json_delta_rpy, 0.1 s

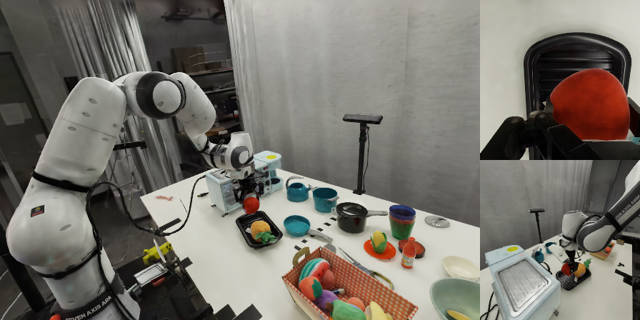R 600 172 111, 0 1 -100, 96 -30 -1, 70. Camera 121 -551 636, 51 80 -33, 80 -58 -16

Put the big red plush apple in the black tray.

{"arm": {"position": {"x": -1.0, "y": 0.4, "z": -1.5}, "grip": 0.34}}
